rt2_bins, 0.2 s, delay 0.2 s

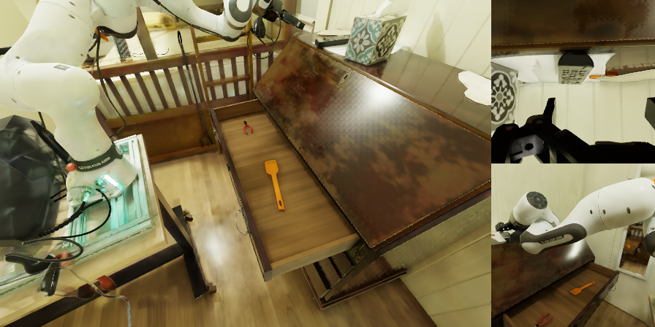R 882 174 461, 83 -28 -48, 30 95 -2, 88. Camera 253 -628 667, 25 65 -72, 90 -44 -8

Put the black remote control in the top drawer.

0 128 127 128 128 129 127 0
